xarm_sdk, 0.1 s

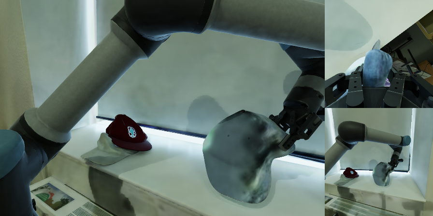R 371 -481 156, -54 43 -72, -78 -57 25, 37. Camera -155 -390 339, 90 38 -20, 39 -92 0
arm.set_servo_cartesian([370.9, -481.1, 156.5, 160.9, 40.1, -66.5])
arm.set_gripper_position(368)

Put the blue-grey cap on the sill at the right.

arm.set_servo_cartesian([370.4, -484.9, 122.3, 152.4, 44.5, -73.2])
arm.set_gripper_position(0)
